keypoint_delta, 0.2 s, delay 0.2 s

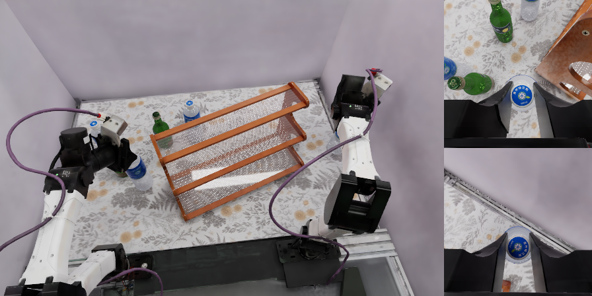R 427 706 575, 68 51 52, 61 0 -79, 29. L -299 711 441, 40 53 75, 89 -2 -46, 29. Camera 953, -2 84 54, 100 2 0

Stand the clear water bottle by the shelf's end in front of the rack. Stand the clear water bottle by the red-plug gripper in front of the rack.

R501505505520501473485500519 L500503503476498513527497486
